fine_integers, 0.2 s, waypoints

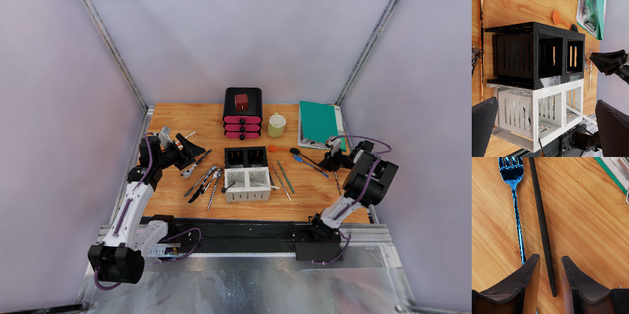R 325 -392 46, 58 55 -60, 68 -73 -2, 18. L 259 175 235, 69 -59 -42, 0 -58 81, 84. Camera -183 6 943, 52 2 -86, 0 -100 -2
32532,-39194,4583,-23689,-9228,-11688,1762,25863,17475,23462,20687,4284,8242,8360

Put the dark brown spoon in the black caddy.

33179,-38468,4268,-22632,-9970,-11953,1868,25868,17476,23480,20684,4278,8249,8360
